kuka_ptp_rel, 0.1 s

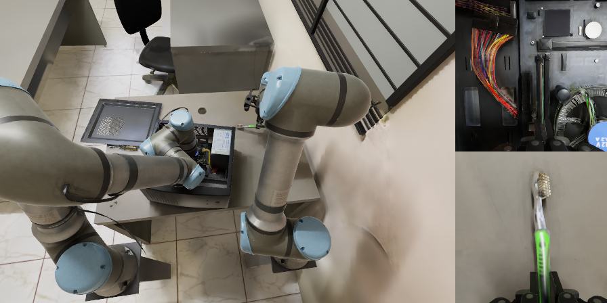R joints 77 -57 107 -139 -91 -80, 593 -319 65, 0 0 -100, 92 -39 0, 14. L joints 40 -72 127 -145 -92 -128, 390 39 97, 0 0 -100, 98 -21 0, 3. Camera -59 -13 980, 48 -12 -87, -13 -99 6

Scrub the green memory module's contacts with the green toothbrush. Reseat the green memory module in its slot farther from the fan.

R: GRIP(0.0)
L: PTP_REL {A1 0.05, A2 -0.23, A3 -0.08, A4 0.30, A5 0.00, A6 0.05}
L: GRIP(0.3)
